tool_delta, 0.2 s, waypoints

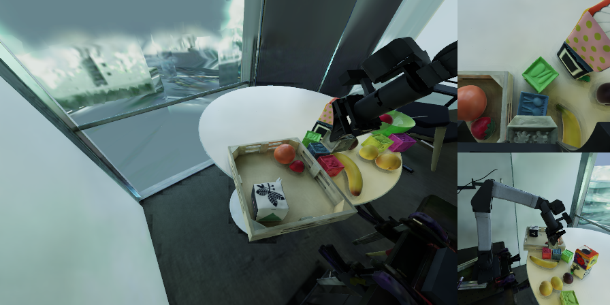R 345 291 340, -11 86 49, 98 1 20, 46. Camera 423, 0 72 69, 100 0 0

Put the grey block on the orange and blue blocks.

R497500509499499500489
